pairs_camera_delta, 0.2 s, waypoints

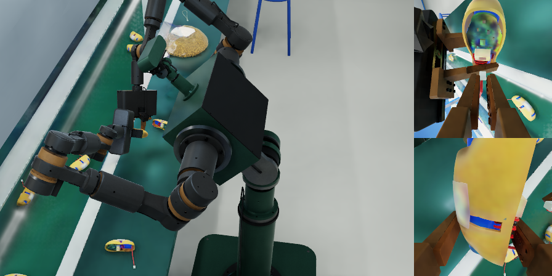R -242 -18 1943, -2 99 13, -75 7 -66, 37. L -262 -21 1891, 8 -1 100, -15 99 2, 5. Base. Camera 1331, 0 -79 -61

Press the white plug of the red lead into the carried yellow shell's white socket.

R: position x=+0 y=+0 z=+0 rotation rx=-0.1 ry=-0.5 rz=-0.4 grip=-7 | L: position x=+4 y=+1 z=+0 rotation rx=-0.8 ry=+0.9 rz=+0.0 grip=-3
